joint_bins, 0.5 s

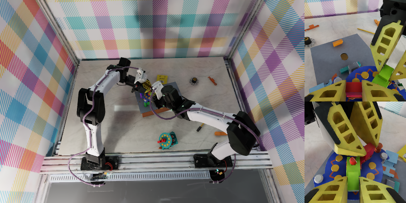R joints 47 86 54 0 5 4, 319 8 177, 65 55 -52, 65 -76 0, 11. L joints -17 117 96 -52 67 73, 368 30 184, -17 -91 -38, -98 19 -1, 16. Camera -162 21 959, 49 -1 -87, -2 -100 -1

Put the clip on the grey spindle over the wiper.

128 128 128 128 128 127 0 129 128 128 128 129 127 0
